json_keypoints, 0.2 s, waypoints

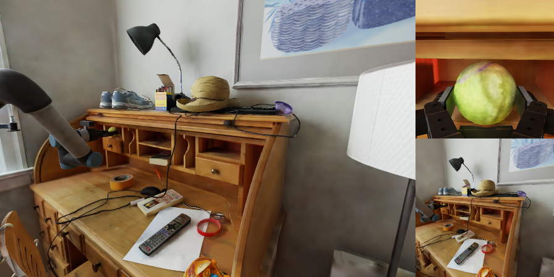R 705 318 279, 100 8 0, 8 -100 0, 59. Camera 124 -753 444, 83 52 -18, 53 -85 1
{"arm": {"points": [585.2, 307.9, 279.4, 701.4, 357.5, 279.5, 708.1, 278.4, 279.4]}}

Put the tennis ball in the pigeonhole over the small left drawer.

{"arm": {"points": [598.6, 308.5, 279.6, 716.5, 338.2, 279.5, 719.8, 298.8, 279.4]}}
